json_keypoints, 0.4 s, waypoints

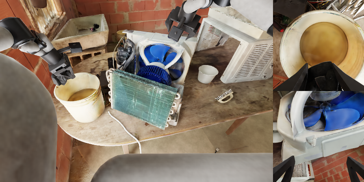R 655 -117 367, 48 3 -88, 43 86 26, 80. L 524 351 256, 22 -24 -94, -88 -47 -9, 36. Base. Camera 60 59 612, 70 2 -71, 0 -100 -2
{"right": {"points": [597.3, -119.6, 472.1, 633.1, -159.8, 353.7, 676.7, -73.3, 380.0]}, "left": {"points": [497.4, 380.7, 369.7, 499.3, 338.4, 254.0, 548.4, 364.4, 258.7]}, "base": [0.0, 0.0, 0.000]}

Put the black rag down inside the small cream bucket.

{"right": {"points": [597.4, -119.5, 472.1, 632.9, -160.2, 353.6, 676.9, -72.9, 380.0]}, "left": {"points": [501.7, 376.1, 217.2, 521.0, 341.4, 103.5, 538.7, 350.6, 105.5]}, "base": [0.0, 0.1, 0.000]}
